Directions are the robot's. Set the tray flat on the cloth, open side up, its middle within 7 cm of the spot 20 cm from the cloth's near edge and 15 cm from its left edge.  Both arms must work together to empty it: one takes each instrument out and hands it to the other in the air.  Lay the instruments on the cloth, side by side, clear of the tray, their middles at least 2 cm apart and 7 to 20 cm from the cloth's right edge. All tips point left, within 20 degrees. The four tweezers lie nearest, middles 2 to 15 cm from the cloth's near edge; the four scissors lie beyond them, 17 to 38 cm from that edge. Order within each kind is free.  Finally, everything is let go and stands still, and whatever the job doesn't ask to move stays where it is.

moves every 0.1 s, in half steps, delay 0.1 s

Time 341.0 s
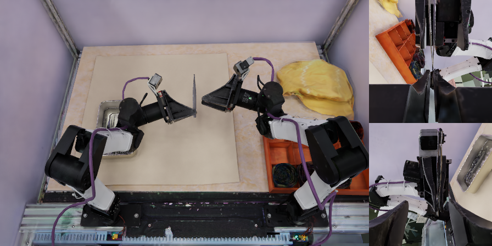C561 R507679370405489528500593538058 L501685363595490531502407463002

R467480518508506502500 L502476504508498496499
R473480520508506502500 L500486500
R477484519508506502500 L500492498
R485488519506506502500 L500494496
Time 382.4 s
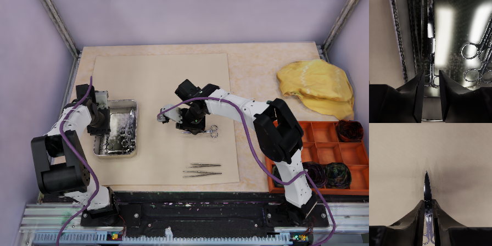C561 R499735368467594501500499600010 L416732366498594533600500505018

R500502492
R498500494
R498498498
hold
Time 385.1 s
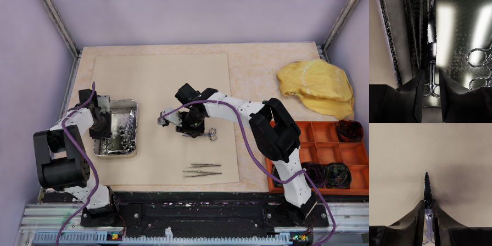C561 R498740367465594499500500600010 L416739365499595532600500505018

R506498496500500498515 L500502502500500500483
R506492496500500498515 L500502502502500500483
R506488496500500498514 L500502502500500500490
R508490502 L500502500500500500492
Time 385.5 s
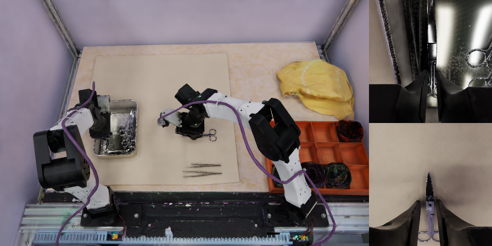C561 R498740366465594499499501600023 L416739366499595533600499505010

R506490502 L500502500500500500492
R506490502 L500502500500500500492
R506490502
R506490502
R506490502
R506490502
R506490502
R506490500
R504490500
R500490500
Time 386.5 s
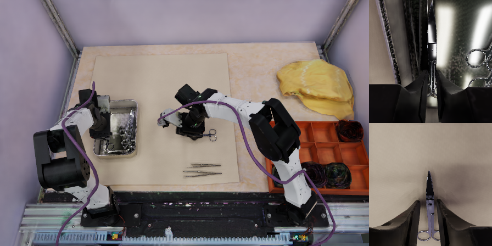C561 R498740366466594499499501600024 L416739366499594533600499505010

R498490502
R494490502
R494490504
R492490504
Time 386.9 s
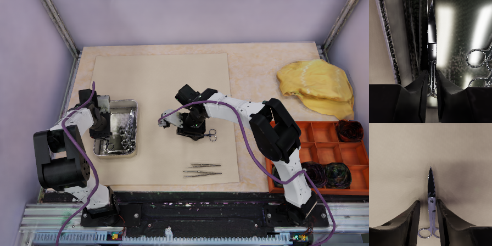C561 R500740365468595499499501600024 L416739366499594533600499505010

R492492504
R492494504
R494498504
R494498504
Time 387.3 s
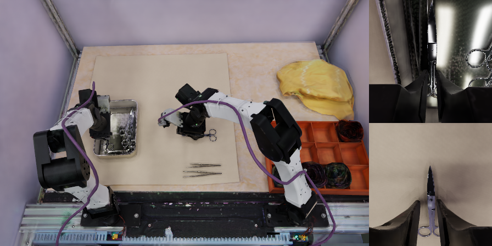C561 R499739366467594499499501600024 L416739366499594533600499505010

R494500504
R494498502
R494498502
R494498504
R494500502
R494500502
R496500502
R496480504504500504534 L500478500510500503492
R494460508508500508534 L500454500520500503492
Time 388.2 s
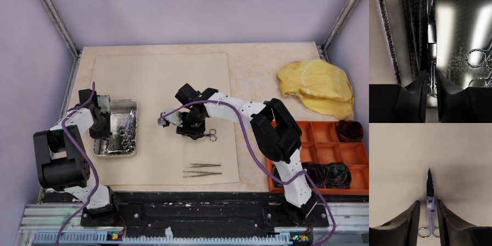C561 R499739366466594499499500600024 L416739366499594533600499505010

R491424512509506515524 L502406500528500504492
R491392514509512521500 L502360506534500506492
R493400518502530532500 L534348530547494487492
R497418522494548542500 L570360546552490467492
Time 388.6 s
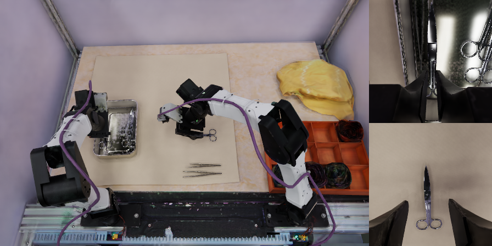C561 R498732367461592503500496600057 L416732365497591542600501505010

R505444526485562549500 L605394552555492443492
R509470525479566551500 L631416558554496427492
R503476524475564557500 L649422557555502417492
R494468528474562563500 L657416553555508411492
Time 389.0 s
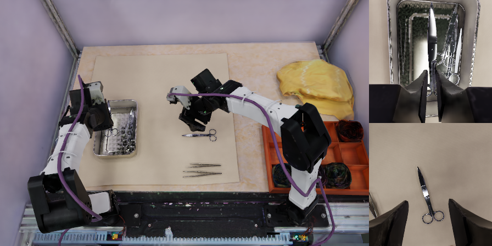C561 R499719370445582513523501597057 L424716370506578563598485509010

R492452530474558569500 L659400549553516407492
R492440534474556573500 L660384543553522405492
R496428532474550577500 L661372529547532405492
R498424530474546579500 L663364515545540406492
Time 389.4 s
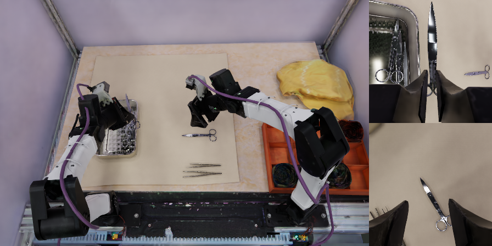C561 R501714373427565523549525583057 L446712375537554576583444499010

R507420524471540581500 L662360497537550408492
R511414523471536583500 L657364481531558412492
R517404515469528584500 L652368463525568417492
R524396509469522586500 L647368444520574423492
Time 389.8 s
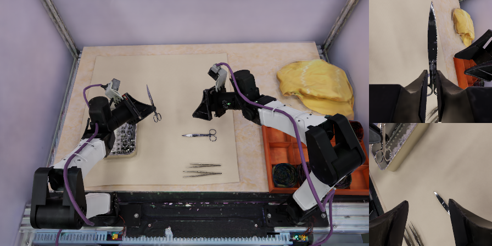C561 R504705375415541532551555566057 L467701376566523571552418478010

R534388500469512588500 L640374432518576435492
R545382491469504588500 L633382423515574445492
R545384477469494582500 L616396434514560459492
R544386466474488575500 L603406452516544469492
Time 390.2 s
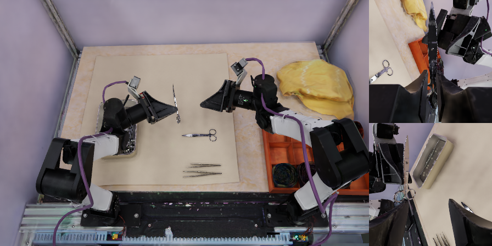C561 R509695376408516536534578552057 L485693370587502550520408467010

R512406465481486557500 L578420472515526479492
R484432469486486541500 L557436485515516487492
R473462482491492524500 L534452496511508491492
R472490492491496514500 L520460505508502492492
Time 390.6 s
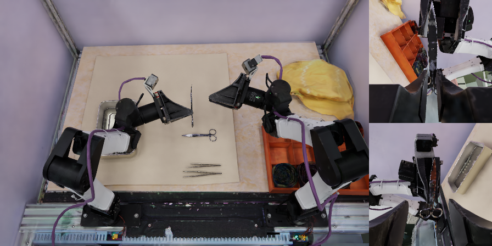C561 R513679371405490530504590544057 L499686363594491532504408462010

R472508504492500508500 L514464507506500492492
R473514515492504504500 L512464505506500492492
R469516520494506502500 L512464505506502492492
R467512524496510502500 L512466503506502494492
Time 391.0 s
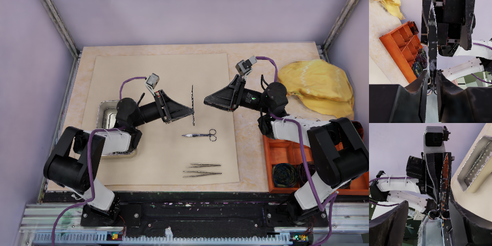C561 R509677368404487526499590543057 L499686364594490532504408461010

R464510528496510502500 L512470503506502494492
R462510530496512502500 L508478500
R468512532496512502500 L502488500
R474514533496512500500 L500494500
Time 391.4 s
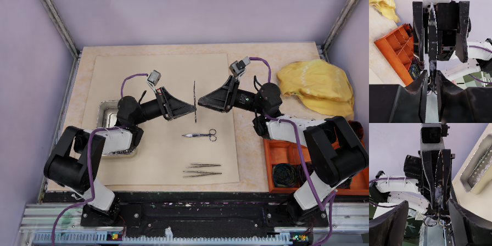C561 R504677367404486525498591542057 L501682364594487531501409459010

R484516533496512500500
R488514533496512500500
R490516531496512500500
R492516530498512500500
